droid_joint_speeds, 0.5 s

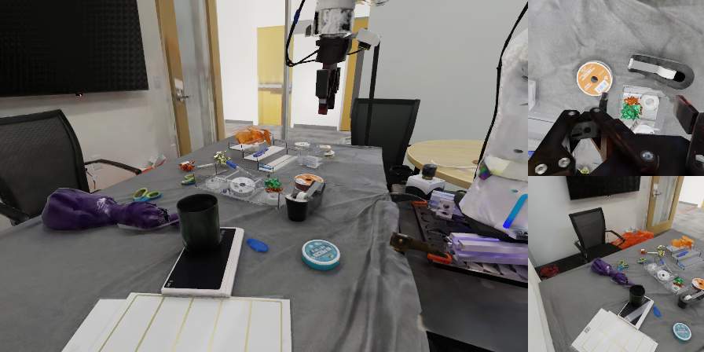R joints -2 -22 -2 -151 -7 130 4, 398 -41 277, 0 -7 -100, 9 99 -7, 75. Camera 298 636 354, 36 -86 -37, -92 -38 -1

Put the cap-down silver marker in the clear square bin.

[-0.02, 0.36, 0.03, 0.11, -0.01, 0.37, 0.25, 0.23]
